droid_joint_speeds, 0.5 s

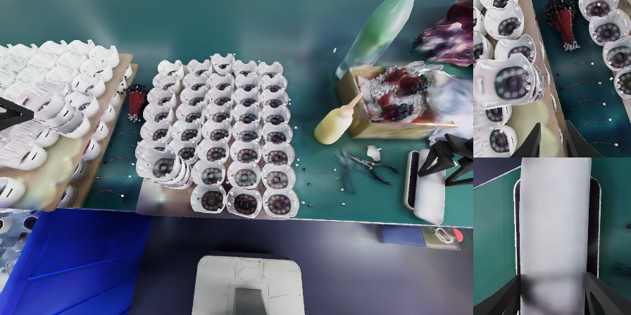R joints -28 -60 54 80 24 52 76, 446 -426 29, -31 14 -94, 41 91 0, 55. L joints 9 88 -40 -118 85 32 -24, 481 425 202, 54 0 -84, -26 -95 -17, 21. Camera 312 39 424, 40 4 -92, 4 -100 -2

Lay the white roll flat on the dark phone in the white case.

[0.00, 0.00, 0.00, 0.00, 0.00, 0.00, 0.00, 0.24, 0.00, 0.00, 0.00, 0.00, 0.00, 0.00, 0.00, 0.76]
